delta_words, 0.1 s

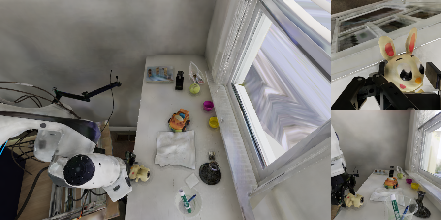R -137 696 238, 18 93 31, 21 -34 92, 64. Camera 720, 0 77 63, 100 0 0

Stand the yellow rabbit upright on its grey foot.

R right 3 down 1 near 3 tipleft 1 close 41
